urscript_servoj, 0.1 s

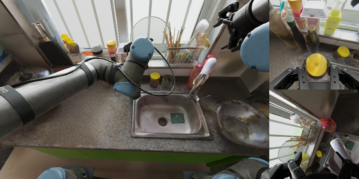R joints -68 -67 -101 -65 78 87, 494 -318 489, 62 0 -78, -74 -34 -58, 87. L joints -114 -93 -109 -42 111 -34, 521 35 271, 55 14 -82, 24 -97 0, 52. Camera 21 -3 747, 61 4 -79, 4 -100 -2
servoj([-1.1910, -1.1735, -1.7614, -1.1265, 1.3645, 1.5206]) # right
rq_move(1) # right
servoj([-1.9915, -1.6152, -1.8944, -0.7365, 1.9344, -0.5871]) # left
rq_move(105) # left

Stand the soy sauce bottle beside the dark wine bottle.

servoj([-1.9926, -1.6195, -1.8901, -0.7398, 1.9370, -0.5928]) # left
rq_move(223) # left
